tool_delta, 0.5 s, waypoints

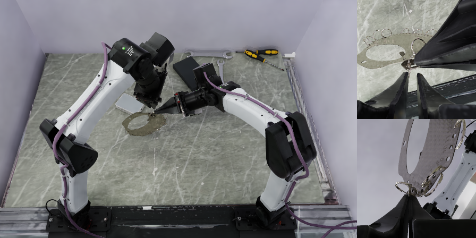R -41 734 466, -88 46 -9, 30 41 -86, 1. L -59 687 465, 14 94 32, 95 -4 -30, 10. Camera 952, 2 86 51, 100 -3 0

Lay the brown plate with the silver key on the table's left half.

R500500500500500500499 L487495505502490499499
